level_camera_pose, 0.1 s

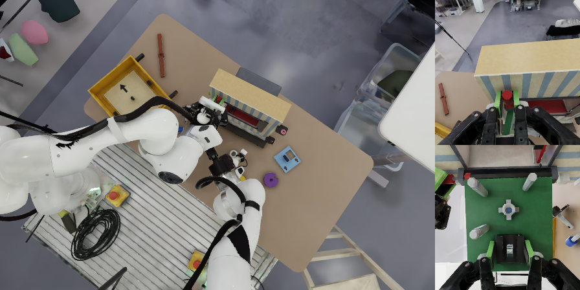R -64 1078 182, -49 0 87, 1 100 0, 45. L -1 958 287, 39 48 79, 90 -1 -44, 16. Camera 1267, 0 99 14, 100 0 0
R484770296451500587501600500045 L500740322539548579590499456016

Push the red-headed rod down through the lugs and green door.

R484769295451500587501600500005 L500742322539548579590499456000
